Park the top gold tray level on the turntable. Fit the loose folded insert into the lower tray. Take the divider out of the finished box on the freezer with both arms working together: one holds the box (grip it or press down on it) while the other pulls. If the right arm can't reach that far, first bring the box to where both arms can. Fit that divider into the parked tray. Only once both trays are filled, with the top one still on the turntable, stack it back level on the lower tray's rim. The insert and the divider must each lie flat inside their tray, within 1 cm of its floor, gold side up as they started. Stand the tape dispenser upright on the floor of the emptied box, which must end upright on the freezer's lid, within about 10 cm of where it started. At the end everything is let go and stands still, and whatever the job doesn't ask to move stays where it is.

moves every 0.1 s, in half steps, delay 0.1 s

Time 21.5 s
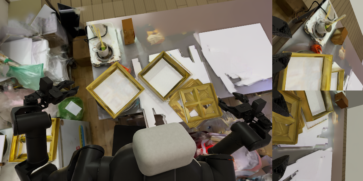C576 R629729306472559576595503532093e588720207 L413715314546568557577500437035e397691201

L496500498
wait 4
R502500498e502500498
R510502495500500498500e509498489
R521506488498502496500e518494478
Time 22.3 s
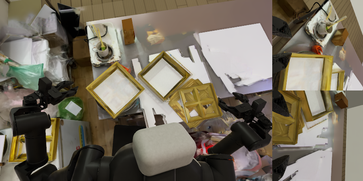C576 R629729306472558576595502533093e588720206 L412715314545569557578500438035e397690201

R534510481497504494500e525490466
R540510478497504492500e534484455
R549510472495504490500e541478445
R553510469495504490500e548470440
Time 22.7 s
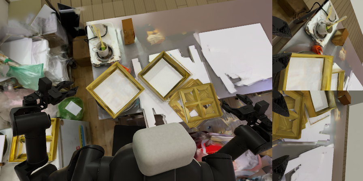C576 R636730303477560576595498531093e594717199 L412715314545569557578500438035e397690201

R555506469495504488500e552462436
R555504467493504487500e556454433
R553500471493504487500e560444435
R551498472493504489500e562436437
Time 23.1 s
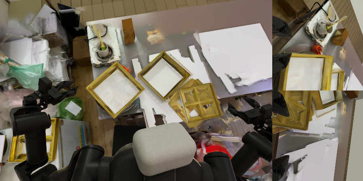C576 R646730298484564575596491528093e605709187 L412715314545569557578500438035e397690201

R544498476491504489500e564426441
R538496483491502491500e565418450
R527496488491502493500e564412460
R521500494491502493500e561410469
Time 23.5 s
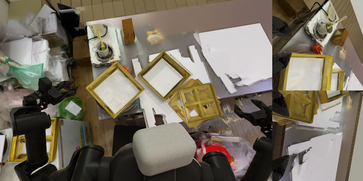C576 R654728295490567573596487526093e617695177 L412715314545569557578500438035e397690201

R510504499488502495500e560408481
R502510502486502497500e557408495
R491516505486502499500e554410507
R483524507484502503500e549414516
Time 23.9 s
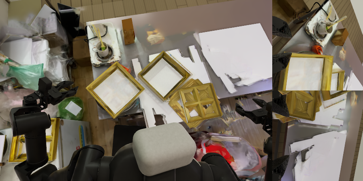C576 R655728297493572569596486525093e629677174 L412715314545569557578500438035e397690201

R475530506484502503500e546422526
R471534505484502503500e539430534
R466540501482502504500e535438539
R464542499482504504500e530446543
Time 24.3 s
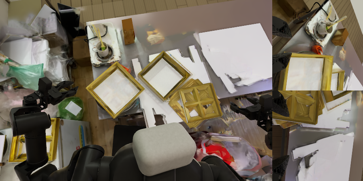C576 R650734299492579561597491524093e637662180 L412715314545569557578500438035e397690201

R460544496484504505500e524456542
R461546492484504505500e520466542
R463542491484504505500e516474540
R467536489486502503500e513480535
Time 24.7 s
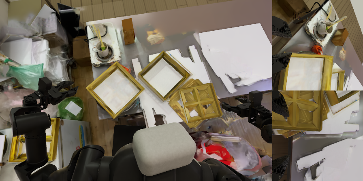C576 R642742298491585553598497521093e642654188 L412715314545569557578500438035e397690201

R475530490488502503500e509484529
R481524492492502501500e506490521
R490514495e503494512
R494506497e502498504
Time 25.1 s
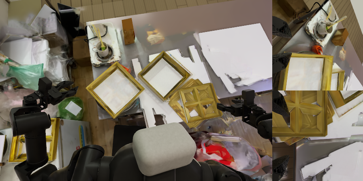C576 R637747297490588547598500520093e644651193 L412715314545569557578500438035e397690201

hold
hold
hold
hold
R499512506498500502460
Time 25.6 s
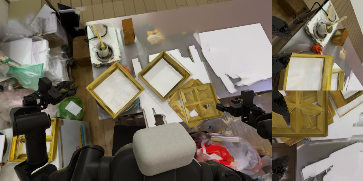C576 R637748296490588546598500520093e644651193 L412715314545569557578500438035e397690201

R499522510498500502460
R501526512500500500460
R501528508500500500460
R501528506498500500475
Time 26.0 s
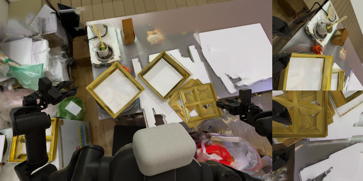C576 R636751299490588546598501520051e645651197 L412715314545569557578500438035e397690201

R504526504498500500485
R502520504500500500495
R502518502
R502518504
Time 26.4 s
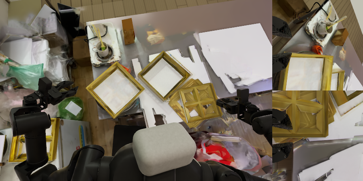C576 R636756300489588546598501520032e646651200 L412715314545569557578500438035e397690201

R502518504
R502518502
R502516502
R502514502
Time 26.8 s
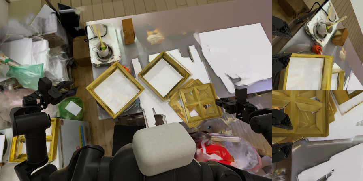C576 R636758302489588546598501520031e646651203 L412715314545569557578500438035e397690201

R502512502
R502512502
R502510502
R502510500
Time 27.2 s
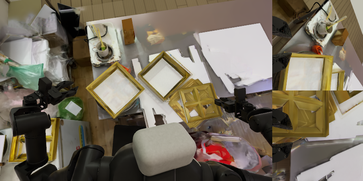C576 R636760303489588546598501520031e646651205 L412715314545569557578500438035e397690201

R502512500
R502512502
R500512502
R502510502
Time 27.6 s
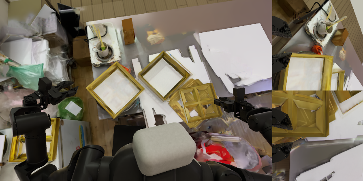C576 R636762304489588546598501520031e646652207 L412715314545569557578500438035e397690201

R502512500
R502512500
R500512500
R502508500
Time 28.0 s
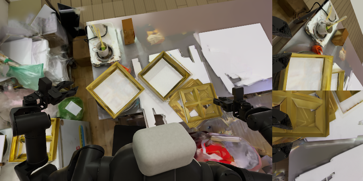C576 R636764305489588546598501520031e646652209 L412715314545569557578500438035e397690201

R502504498498502500469
R502502498500502500469
R502502500500500500478
hold
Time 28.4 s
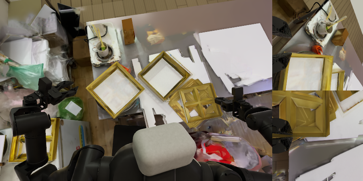C576 R636764305490588546598501520003e646652209 L412715314545569557578500438035e397690201

R502502496
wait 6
R500488500
R500476500
R497466506
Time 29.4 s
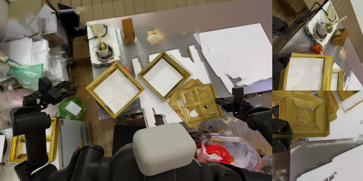C576 R636764303490589545598501520002e646652208 L412715314545569557578500438035e397690201

R497462512
R497462512
R499462512
R499460512
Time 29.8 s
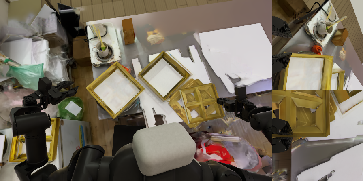C576 R636759303490589545598501520002e646651206 L412715314545569557578500438035e397690201

R497472512
R497472512
R497468508
R499460510
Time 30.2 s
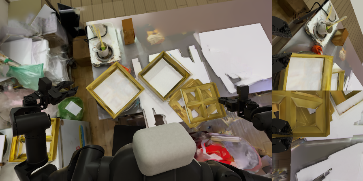C576 R636754303490589545598501520002e646651203 L412715314545569557578500438035e397690201

R497462512
R497462512
R497462510
R497460510
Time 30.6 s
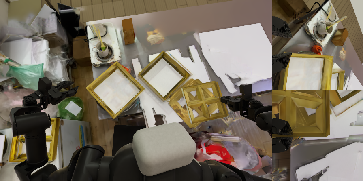C576 R636748303490589545598501520002e646651202 L412715314545569557578500438035e397690201

R497472510
R497484512
R497492508
R497492506
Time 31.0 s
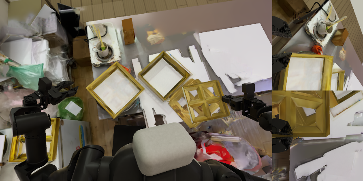C576 R636744304490589545598501520002e646651200 L412715314545569557578500438035e397690201

R497492508
R497494508
R497496506
R500498504
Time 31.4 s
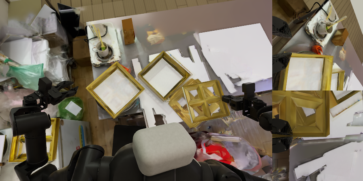C576 R636743304490588546598501520002e646651200 L412715314545569557578500438035e397690201

hold
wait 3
R497500506e501500508
R492498525500494498499e503496528
R481498551500488496499e507492557
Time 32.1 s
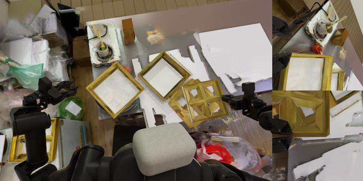C576 R635743306489588546598501521002e646650203 L412715314545569557578500438035e397690201

R467498575499484494499e504490585
R452500592499480494499e498490608
R434500608501476494499e489490623
R415500617501474494499e476490634
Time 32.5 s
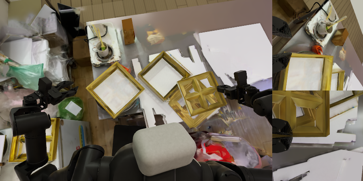C576 R627742322487589545595498533002e646648220 L412715314545569557578500438035e397690201

R397496621501472492499e461488641
R377494621503470494499e445490640
R361496612502470496499e434492633
R355500597502472496499e423496622
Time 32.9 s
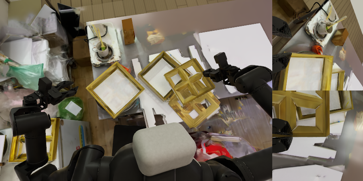C576 R605741347482588543586493551002e637646247 L412715314545569557578500438035e397690201

R354502581502474496499e418498605
R362502564502478498499e422500587
R379500547502482498499e430502568
R409502530500486498499e446504547
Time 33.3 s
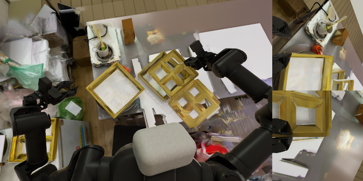C576 R576740363476588542575490565002e622645267 L412715314545569557578500438035e397690201

R444504515500490500499e465502527
R482506504e487502509
R502506498
R504502498
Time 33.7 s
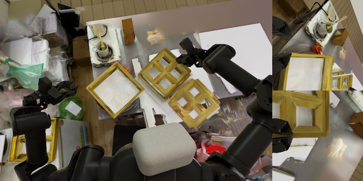C576 R566740366473588540571490569002e616646273 L412715314545569557578500438035e397690201

R504502498
R504502498
hold
R502506500
R502510502
R500520500
R496528498
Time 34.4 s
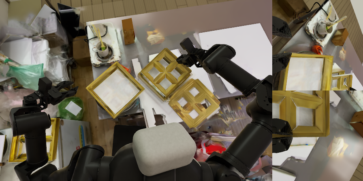C576 R566741366474588541572489569002e616646273 L412715314545569557578500438035e397690201

R498524496
R498518498
R498516500
R496520498
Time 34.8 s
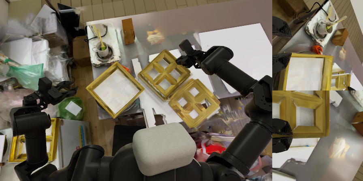C576 R566744366474588540572490569002e615648273 L412715314545569557578500438035e397690201

R498522496
R498522498
R500522498
R500520498
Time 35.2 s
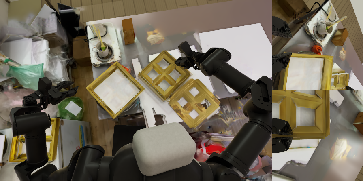C576 R566748366474588540572490569002e615650273 L412715314545569557578500438035e397690201

R500516500
R500514500
R500514500
R500516500
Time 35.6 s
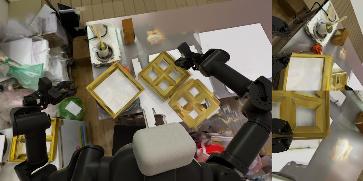C576 R566751366474588540572490569002e614651274 L412715314545569557578500438035e397690201

R498514500
R498514498
R498512498
R500510498
